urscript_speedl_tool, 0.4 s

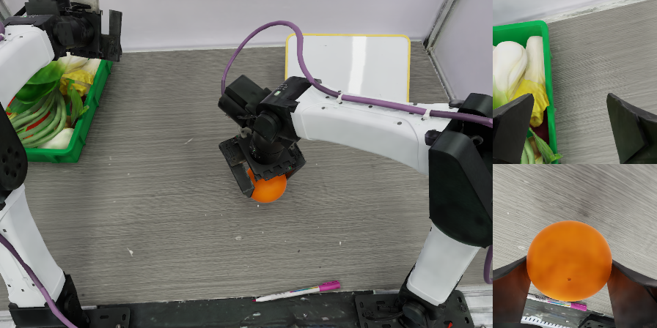R 33 631 366, -13 96 23, 88 0 47, 77. L -329 540 661, 6 57 82, 98 11 -14, 79. Camera 723, -1 84 54, 100 1 0

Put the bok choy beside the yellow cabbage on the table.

speedl(in_tool([-0.002, -0.046, 0.077, -0.01, 0.00, 0.00]), a=5) # right
rq_move(153) # right
speedl(in_tool([-0.008, -0.115, 0.026, 0.01, 0.00, 0.00]), a=5) # left
rq_move(26) # left
